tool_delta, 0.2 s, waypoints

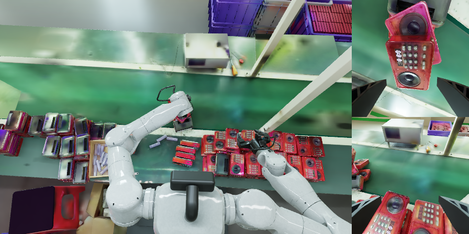R 378 1094 352, -18 57 80, 98 2 21, 89. L 16 1153 554, -7 89 44, -89 15 -44, 90. Camera 1315, 1 93 38, 100 -1 0

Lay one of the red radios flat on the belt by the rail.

L499499508500500501500
